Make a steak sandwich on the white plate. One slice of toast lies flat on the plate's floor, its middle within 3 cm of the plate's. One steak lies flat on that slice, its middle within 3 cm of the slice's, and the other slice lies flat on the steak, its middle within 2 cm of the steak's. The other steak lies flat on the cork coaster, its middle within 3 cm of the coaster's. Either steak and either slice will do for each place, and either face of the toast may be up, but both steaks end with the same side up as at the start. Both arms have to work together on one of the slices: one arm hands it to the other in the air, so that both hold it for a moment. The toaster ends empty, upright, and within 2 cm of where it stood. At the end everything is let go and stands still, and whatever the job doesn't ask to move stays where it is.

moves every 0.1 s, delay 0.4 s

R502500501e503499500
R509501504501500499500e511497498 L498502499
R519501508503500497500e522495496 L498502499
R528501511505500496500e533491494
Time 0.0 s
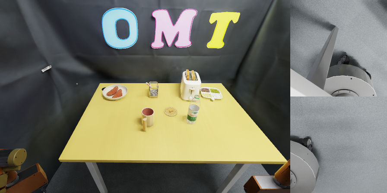C537 R612670302501600497600499500084e628651241 L382670302498600496574505567084e401654245 E500537

R536500513505500495500e542486493
R543497515506500495500e550480493
R547494518507499495500e557474492
R550490519507499494500e562466492
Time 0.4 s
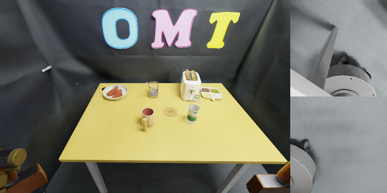C537 R617670304503600501600497501084e634649241 L382670302498600496574505567084e401654245 E500537

R552485520508499494500e565458492
R551480520508498495500e566449492
R548475520507498496500e565440494
R544470521507498496500e562431497
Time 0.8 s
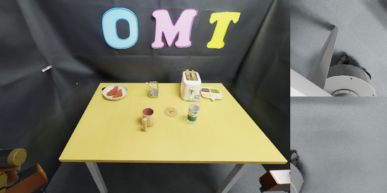C537 R637667313511599512599489501084e658637238 L382670302498600496574505567084e401654245 E500537

R539466521506498497500e557422500
R532463521505498499500e550416503
R525459523505498500500e541411507
R516457524505498500500e532407511
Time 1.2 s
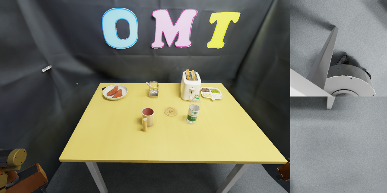C537 R657656322516596524599483502084e683614237 L382670302498600496574505567084e401654245 E500537

R508457524504499501500e522405516
R499457525503499502500e511405521
R491458526503500503500e501408525
R485459527503501503500e492412527
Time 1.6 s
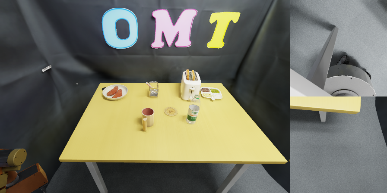C537 R666639332514593533599483504084e701578240 L382670302498600496574505567084e401654245 E500537

R478464527502500503500e483419530
R473468527502500504500e477426531
R470472526502501504500e472434531
R468475525502502504500e469442530
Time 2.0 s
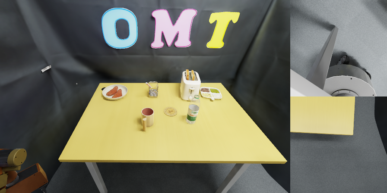C537 R662621343510592537599488504084e703541249 L382670302498600496574505567084e401654245 E500537

R467479523502502504500e467451529
R468484520502501504500e468459526
R472488517501501503500e471468523
R477491514e476476519
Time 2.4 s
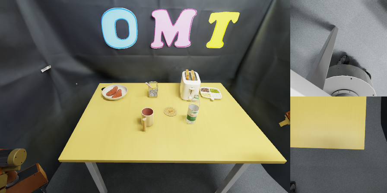C537 R651610353505592540600494503084e694516260 L382670302498600496574505567084e401654245 E500537

R483495511501501502500e482484514
R490497507e489490507
R497499503e495496503
hold
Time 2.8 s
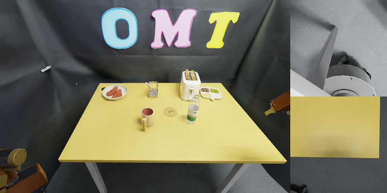C537 R637603361501591541600499501084e682499270 L382670302498600496574505567084e401654244 E500537

hold
hold
hold
L502498506501502500500e499500503
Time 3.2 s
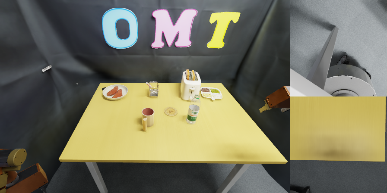C537 R634602362499591542600500501084e678496272 L382670302498600496574505567084e401654245 E500537

L506493522505506500500e495498511
L512486544510512500500e490496521
L520477562514518501500e484493532
L529468575517523501500e480489541
L539461581519527501500e476484548
L548455581520530502500e473478552
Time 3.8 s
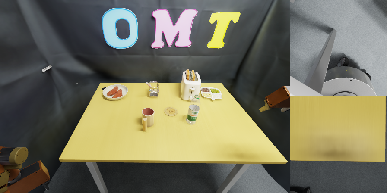C537 R634602362499591542600500501084e678496272 L384669308497600501578502562084e399653248 E500537

L556451576519532503500e471472555
L560452566517532503500e469466556
L561458554514531504500e468460554
L556466542511529505500e467456551
